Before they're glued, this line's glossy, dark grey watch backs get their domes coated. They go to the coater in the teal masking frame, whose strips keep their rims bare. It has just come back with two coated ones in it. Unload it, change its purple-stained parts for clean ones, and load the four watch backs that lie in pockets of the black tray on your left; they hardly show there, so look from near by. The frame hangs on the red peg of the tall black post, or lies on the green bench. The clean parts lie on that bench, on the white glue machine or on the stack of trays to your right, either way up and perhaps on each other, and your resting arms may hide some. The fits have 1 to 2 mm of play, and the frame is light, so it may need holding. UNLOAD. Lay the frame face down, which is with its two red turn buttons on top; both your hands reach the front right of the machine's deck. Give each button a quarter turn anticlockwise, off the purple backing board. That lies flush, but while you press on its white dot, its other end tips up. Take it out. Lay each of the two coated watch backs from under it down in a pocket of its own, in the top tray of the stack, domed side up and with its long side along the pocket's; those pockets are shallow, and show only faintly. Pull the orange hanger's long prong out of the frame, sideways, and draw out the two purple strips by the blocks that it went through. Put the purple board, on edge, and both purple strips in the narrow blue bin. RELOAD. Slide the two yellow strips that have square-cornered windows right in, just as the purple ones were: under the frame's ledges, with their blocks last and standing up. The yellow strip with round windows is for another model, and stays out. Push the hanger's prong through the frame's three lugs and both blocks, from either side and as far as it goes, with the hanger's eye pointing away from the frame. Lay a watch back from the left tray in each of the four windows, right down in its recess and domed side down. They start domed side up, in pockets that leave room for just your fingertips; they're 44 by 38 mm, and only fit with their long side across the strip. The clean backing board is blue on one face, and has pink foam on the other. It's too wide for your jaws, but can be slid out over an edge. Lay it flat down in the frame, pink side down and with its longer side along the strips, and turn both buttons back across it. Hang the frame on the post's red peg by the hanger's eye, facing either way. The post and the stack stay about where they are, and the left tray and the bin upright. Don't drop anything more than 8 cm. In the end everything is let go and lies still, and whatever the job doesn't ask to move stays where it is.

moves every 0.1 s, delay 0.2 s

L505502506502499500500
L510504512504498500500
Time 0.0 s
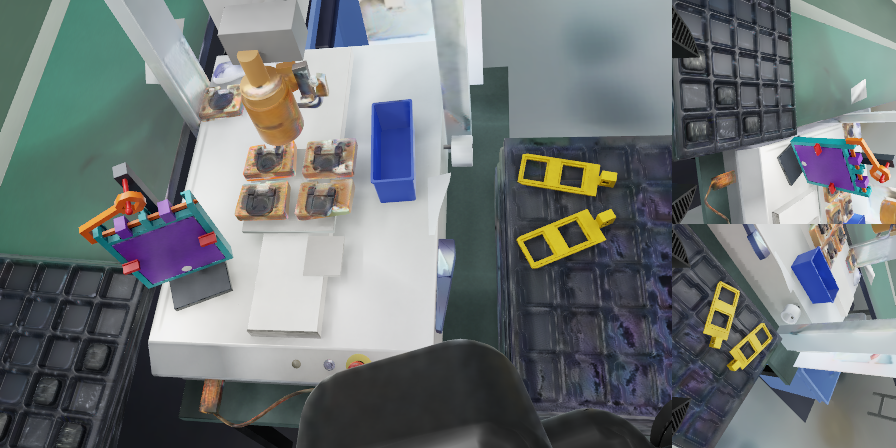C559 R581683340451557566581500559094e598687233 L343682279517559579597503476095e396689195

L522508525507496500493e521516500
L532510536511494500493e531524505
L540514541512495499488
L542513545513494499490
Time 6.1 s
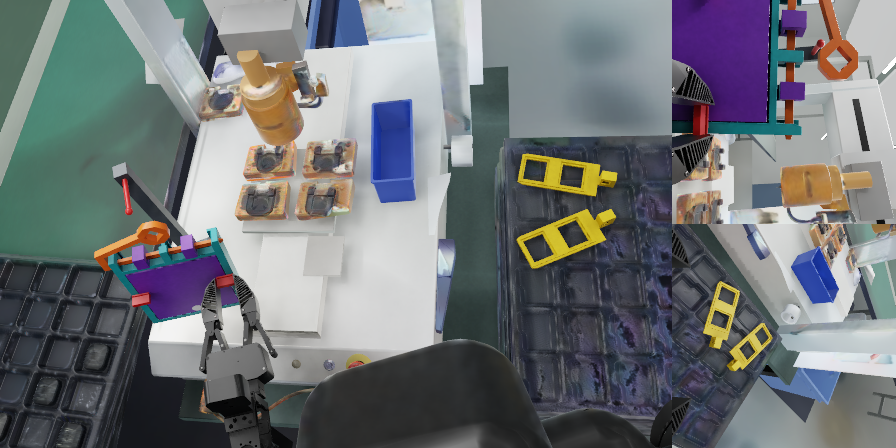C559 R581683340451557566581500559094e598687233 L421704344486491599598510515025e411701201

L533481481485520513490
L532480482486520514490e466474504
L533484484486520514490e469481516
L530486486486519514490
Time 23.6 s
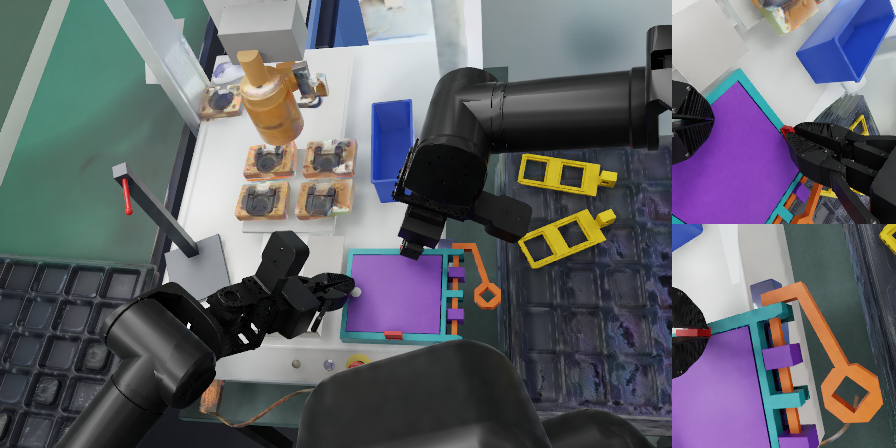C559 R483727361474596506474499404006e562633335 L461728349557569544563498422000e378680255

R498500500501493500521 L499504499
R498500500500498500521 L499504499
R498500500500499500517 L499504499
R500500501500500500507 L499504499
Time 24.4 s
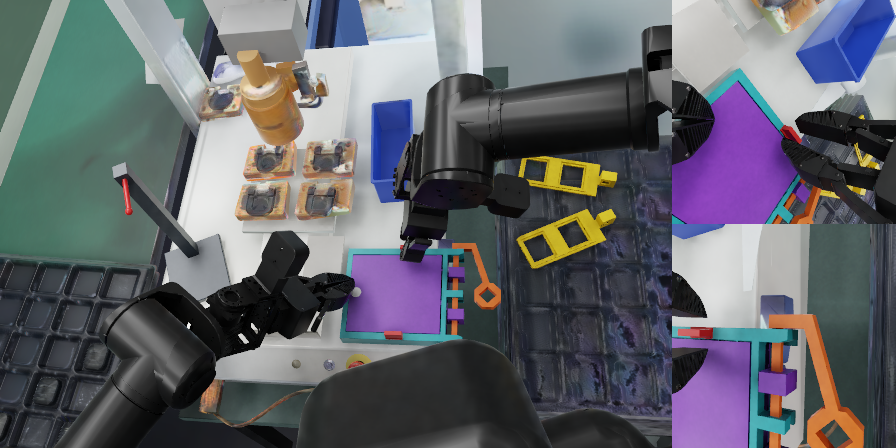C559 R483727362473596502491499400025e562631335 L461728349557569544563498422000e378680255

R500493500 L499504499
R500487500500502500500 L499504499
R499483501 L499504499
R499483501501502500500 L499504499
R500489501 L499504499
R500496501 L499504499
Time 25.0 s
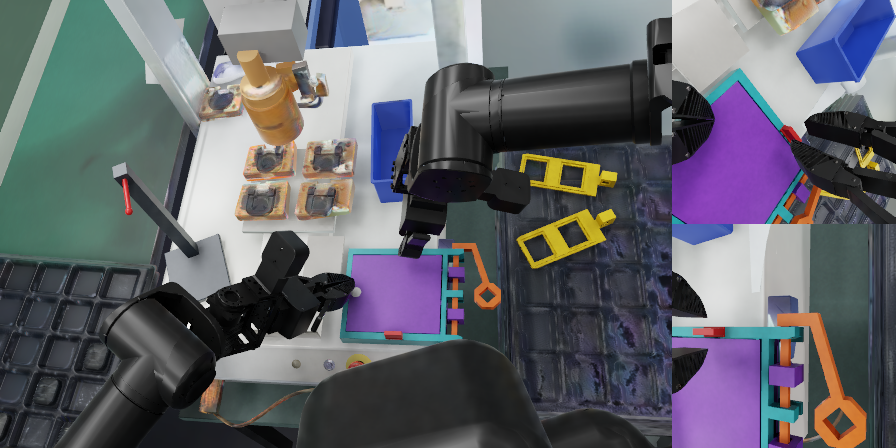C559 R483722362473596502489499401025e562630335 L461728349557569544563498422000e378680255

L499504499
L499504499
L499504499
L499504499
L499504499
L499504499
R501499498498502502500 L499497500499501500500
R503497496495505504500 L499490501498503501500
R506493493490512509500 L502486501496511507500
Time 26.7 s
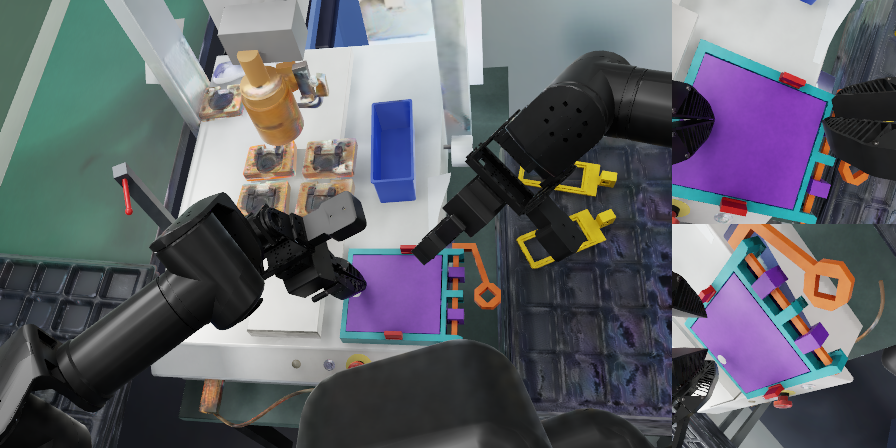C559 R489714353435575488451447430025e590639323 L465726347541591506518498402000e386661283

R511504487482521515500e531519468 L498500502
R511507485481521515500e528517468 L499499502
R511508486481521515500 L499498502
R511511485482520514500 L499498502
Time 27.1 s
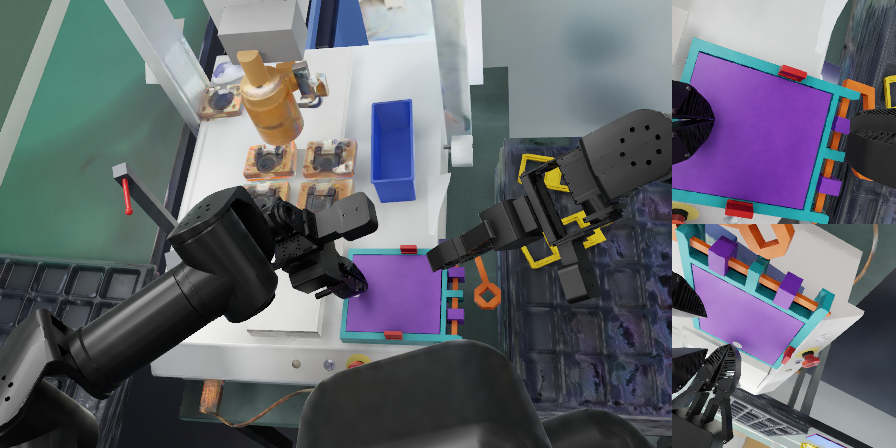C559 R493714348417555495450421465025e604646311 L465727347538593503513498401000e388660286

R510513486483519513500 L499498501
R507511488488513509500
R505508491492508505500
R502503496496504503500
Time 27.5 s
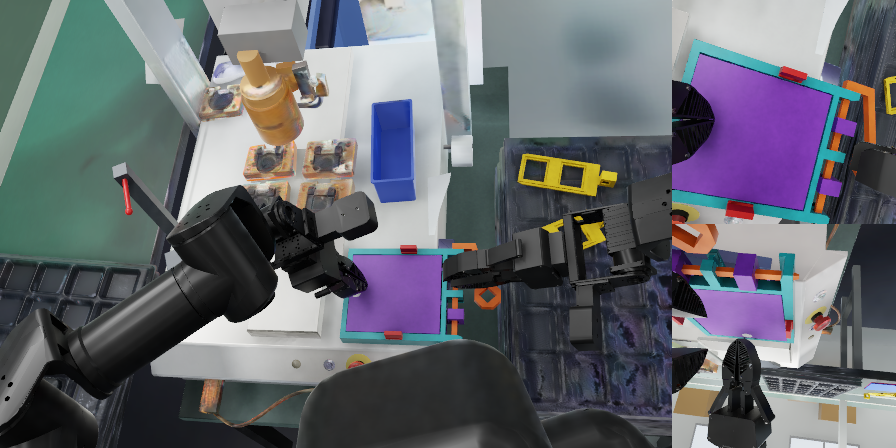C559 R496717344408538508461408497025e611649301 L465727347537593503513498401000e388659286

R501502498
hold
hold
L500503500501499500500
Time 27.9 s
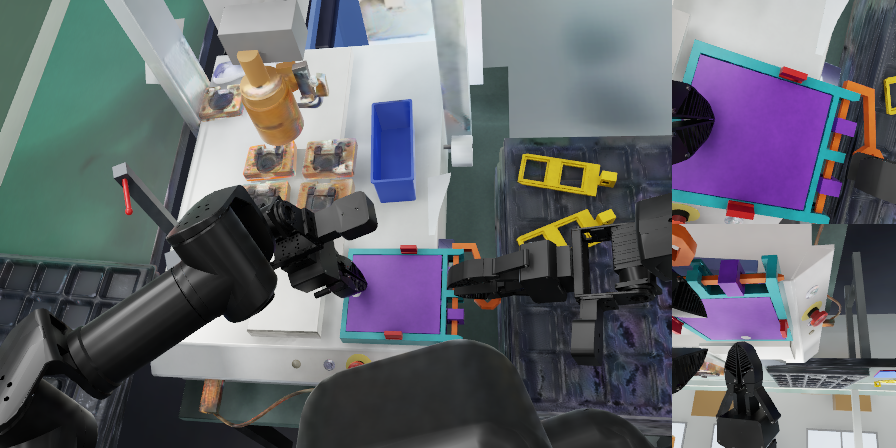C559 R498719342407535511466406506025e613650299 L464727347537593503513498401000e388659285

L500506499503498501500
L501508498
L502508497
L500507499
L501508499
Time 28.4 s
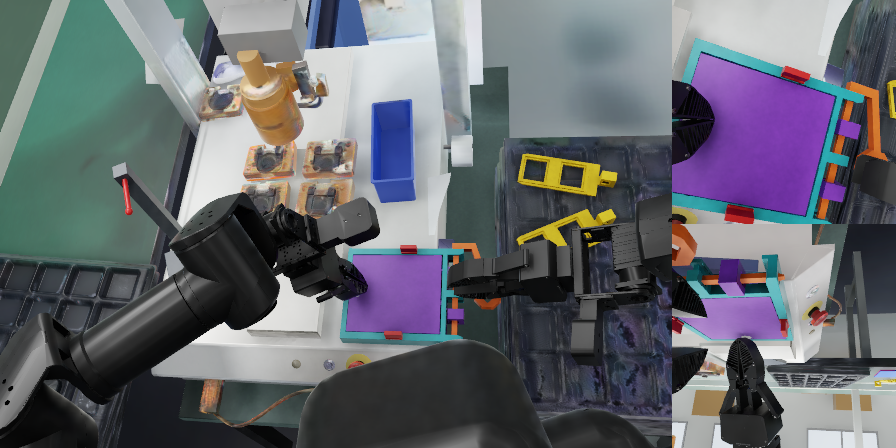C559 R498718342407535512466406506025e613650299 L464728347536593506515501401000e388661285

L500506499
L500504499
L500503499
L500503499
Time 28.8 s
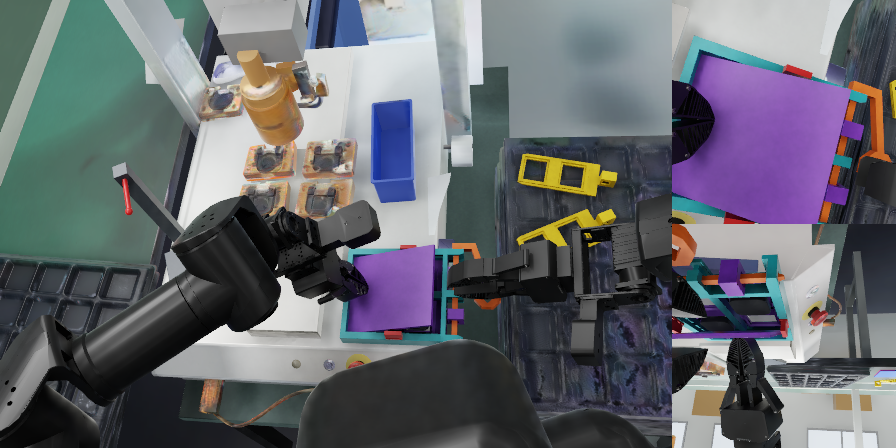C559 R498719342407535512466406506025e612650299 L465730347537593507515501401000e388661285

L500503499
L500503499
L500503499
L500503499
R493501501500499499500 L500503499
R486503501500498497500 L500503499
R480504502 L500503499
R478504504 L500503499
R483505503 L500503499
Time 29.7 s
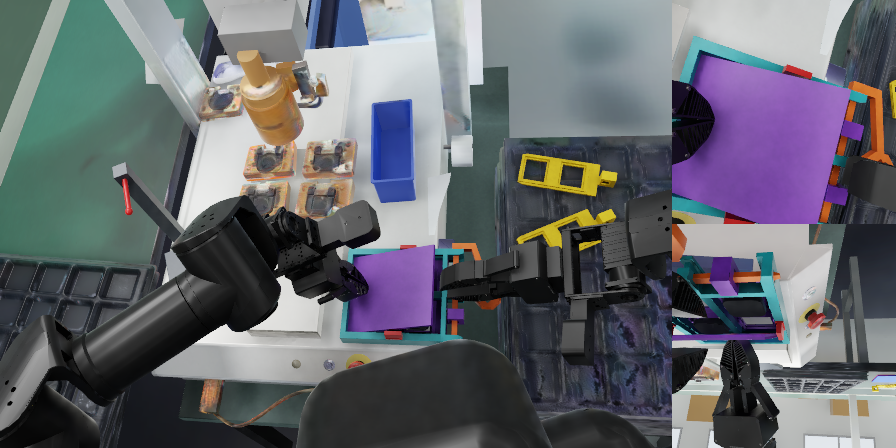C559 R494720342408537510463407505025e611651301 L465730347537593507515501401000e388661285

R490504501 L500503499
R496502501500500499475 L500503499
R499501501500500499475 L500503499
R500500501500500500483 L500503499
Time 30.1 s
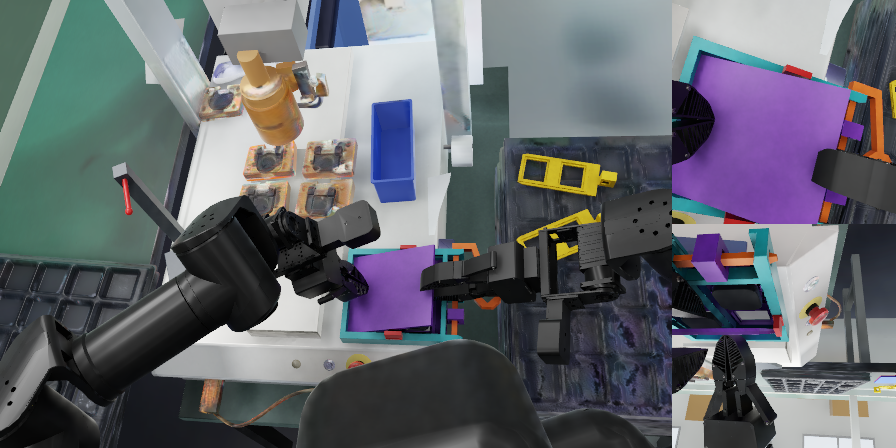C559 R488721343408537510463407505021e608653305 L465730347537593507515501401000e388661285

L500503499
L500503499
L500503499
L500503499
L500503499
L500503499
L500503499
L500503499
L500503499
L500503499
L500503499
R501497500 L500503499
R501494500 L500503499
R509487499 L499495499498500500500
R516481498 L497487498
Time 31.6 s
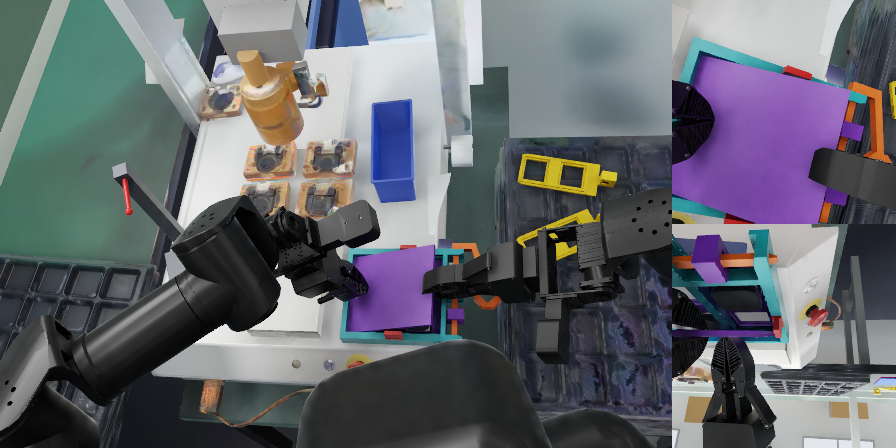C559 R488721343408538510463407505005e608653304 L465730348537593507515501401000e388661285

R527469498 L496474500500507503500
R535462496 L497465501502514505500
R525457515502500492496 L501477504507522507514
R511454531503501484496 L505493502509528508508
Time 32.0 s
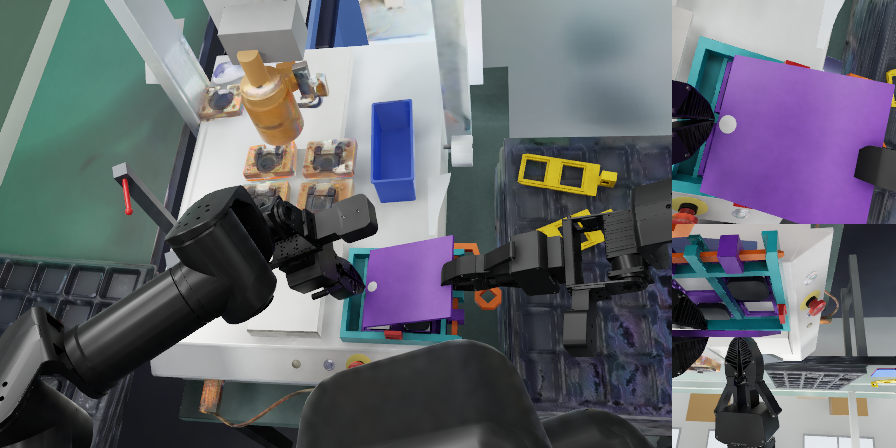C559 R497712342408537510463407506005e613648299 L463724346535594502508499400000e387657286

R497449546505501482496 L506502497508530509511
R491455551504501479496 L505501499509530508506e505494505
R487458555504500477496 L506501500509530508511e505498505
R487459557505501476496e458498551 L507502499508530508508
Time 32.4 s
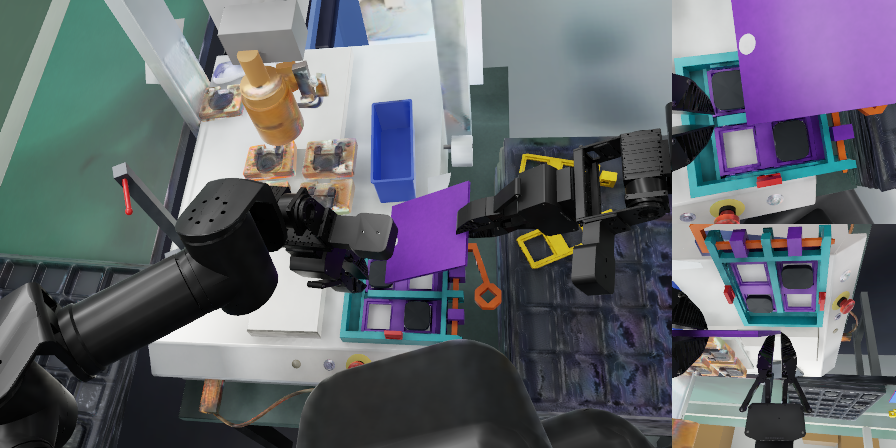C559 R501695356420559512441419505005e612641300 L465720347524597502466510407010e388648289

R486466561505502474496e444497555 L507502499508530508512
R484473562504502472496 L505500501509530508509
R485483560504502470496 L505500500509530508512
R487489557504502471496 L506500500509529508509e510498507
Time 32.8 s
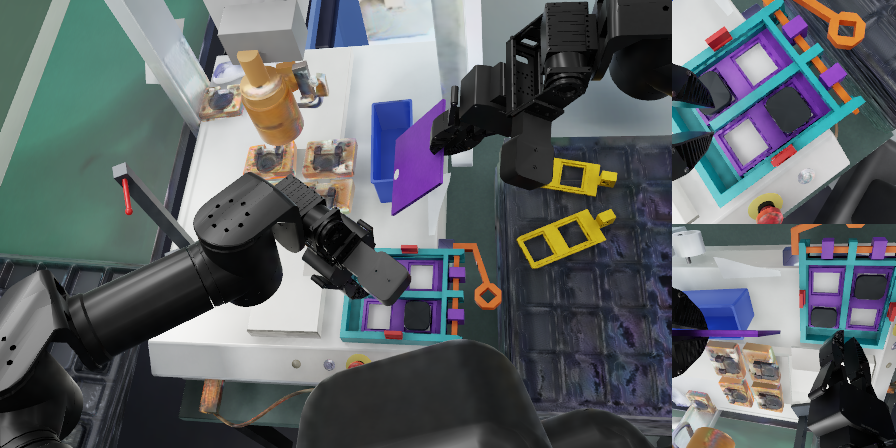C559 R497682380450585517414449503005e592639321 L468722346515599506427515433022e391647292

R493497542503502478496 L507500501509529508512e511499508
R497498528502503486496 L508501500508530508509
R502500515501502493496 L507500500508529507514
R501500505 L506499501508526507510
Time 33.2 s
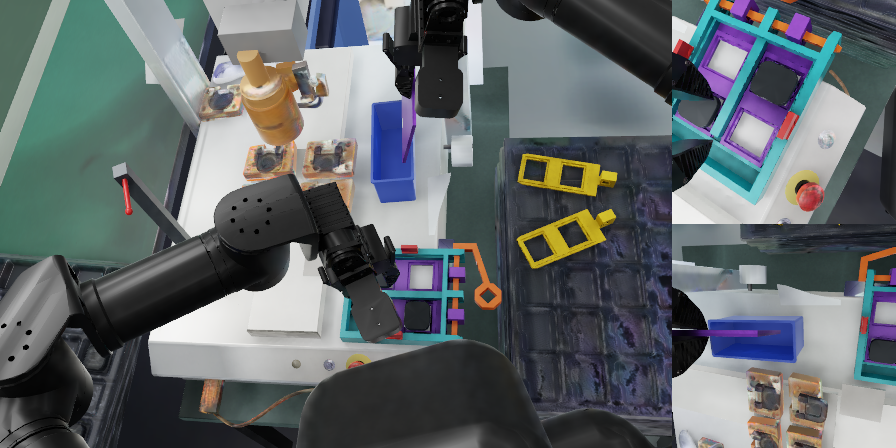C559 R491678398481596521402480502005e563630335 L470722346508599513406511469034e394645294

R504501502 L504499501506518505507
R502501500 L504499501503512503500e505501503
R502501500 L501498502501506502500e502504501
L502498501
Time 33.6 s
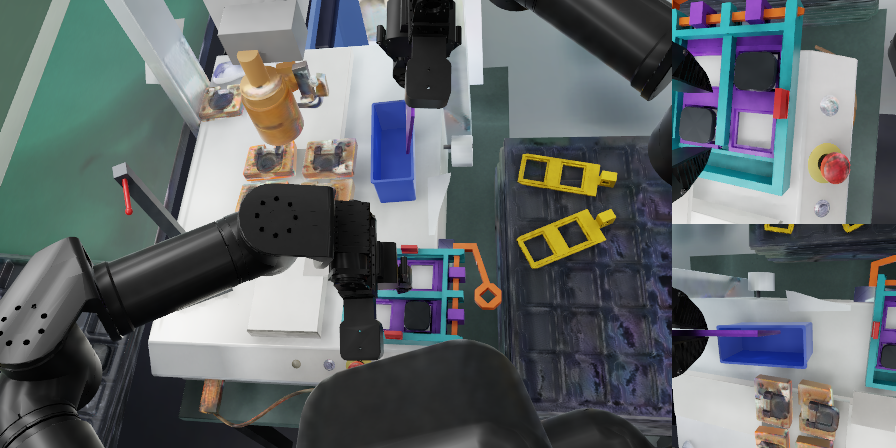C559 R491678402487597522401485504005e556629336 L473723345504598521400503508047e399641297

hold
hold
hold
R499507498 L507501495
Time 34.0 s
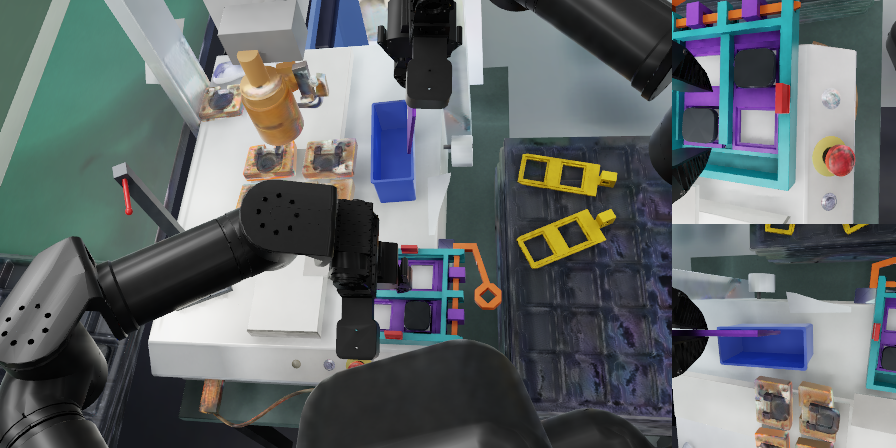C559 R492678402487597522401486504005e557629336 L473723346504598522401502511047e400642298

R497515497 L512503490498500499500
R495525496 L523506479495502498500
R495531497499501501496 L529508473494502499500
R495533498 L525516478495502499500
R496533499 L517523488496501499500e512522503
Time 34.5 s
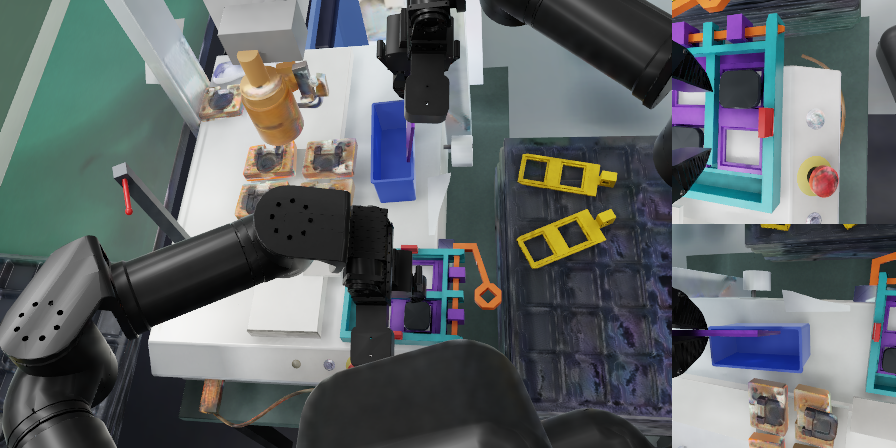C559 R490685401487597523401486504005e558632336 L479724340505598518401503512047e402645299

R495531499 L507519496e507519500
R495530498498500500496 L504512498
R495521498 L501504501500500500460
R498514500 L499503501500500500460
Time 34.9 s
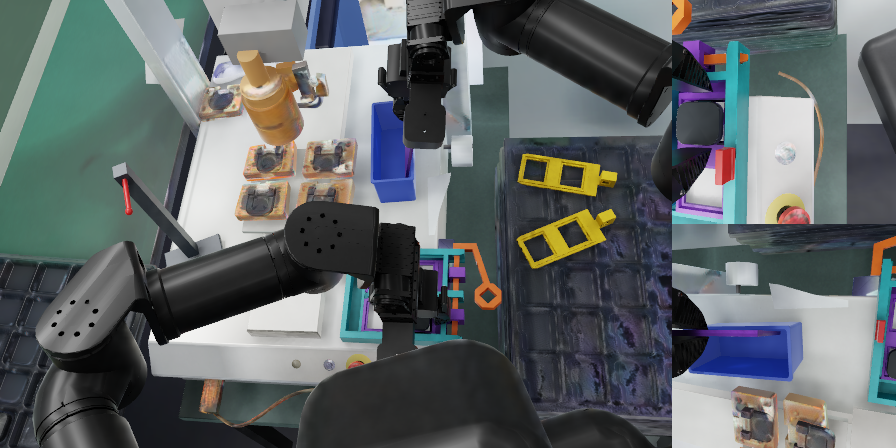C559 R489697401487597522401485505005e558637336 L486731336506599513401505513047e406650300

R498506501e498508500 L499502500500500500463
R499504500e499507500 L499502500500500500465
R499503499 L499502500500500500465
R500503499 L499502500500500500465
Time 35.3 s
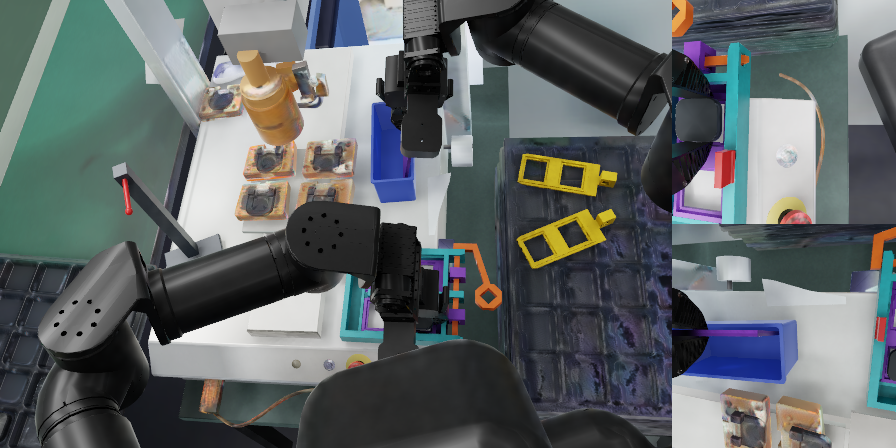C559 R488701401487597521401486505005e556639336 L486731336507599513401505513037e407651300

R500504499 L499502500
R500504499 L499502500
R500503498 L499502500
R500503498 L499502500
R499503498500499500518 L499502500
R499503499500499500518 L499502500
R500503499499500500515 L499502500
